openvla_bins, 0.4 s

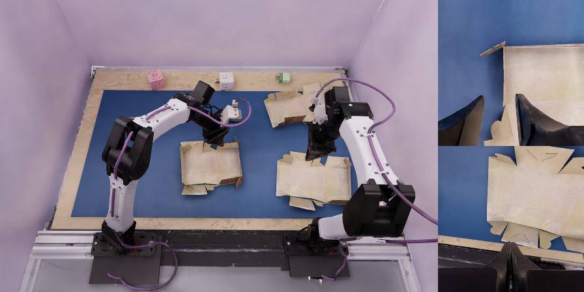R 284 31 899, -18 30 94, 98 9 16, 0. L 11 -26 1029, 69 40 61, 4 82 -57, 37. Camera 959, 0 -48 -88

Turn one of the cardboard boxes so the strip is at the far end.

128 128 128 128 128 128 0 130 133 134 126 127 129 106
